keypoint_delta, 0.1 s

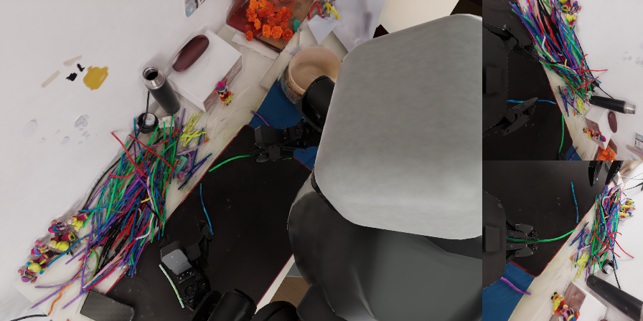R 37 826 176, -57 82 -4, -7 0 100, 5. L -183 793 -54, -35 70 62, 88 3 47, 92. Camera 863, 0 98 19, 100 0 0

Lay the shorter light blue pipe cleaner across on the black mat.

R500500500500500505500500496 L547523530511504495508508501
